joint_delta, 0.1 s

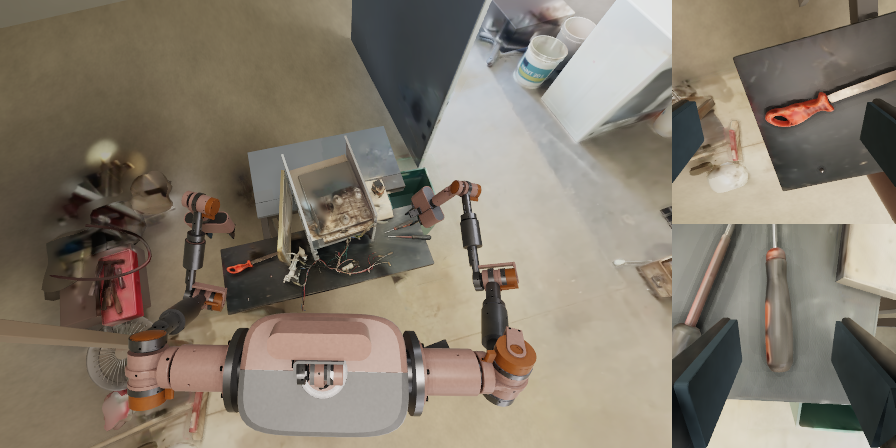R joints 146 -71 -114 -41 52 92 -111, 581 -326 73, 0 37 -93, 92 36 14, 43. L joints -114 -84 102 -109 -14 131 -18, 450 423 199, -1 0 -100, 0 -100 0, 78. Camera 18 -32 1353, 38 2 -92, 1 -100 -1

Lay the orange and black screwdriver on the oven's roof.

R493494496497500491490499
